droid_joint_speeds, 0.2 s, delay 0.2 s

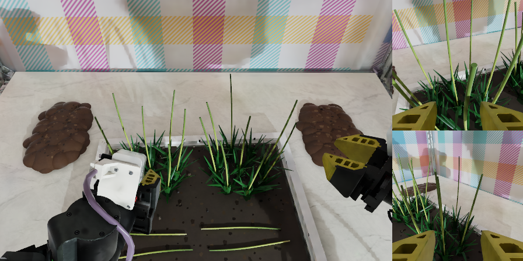R joints -14 64 11 53 -61 2, 285 -228 192, 69 72 -1, 72 -69 -1, 36. L joints -57 75 19 41 -44 -5, 278 95 148, 96 -19 -20, -21 -97 -9, 37. Camera -30 -1 585, 68 -1 -73, -1 -100 0

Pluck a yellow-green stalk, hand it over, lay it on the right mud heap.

[0.00, 0.00, 0.00, 0.00, 0.00, 0.00, 0.61, 0.05, 0.07, 0.05, 0.01, 0.05, 0.00, 0.70]
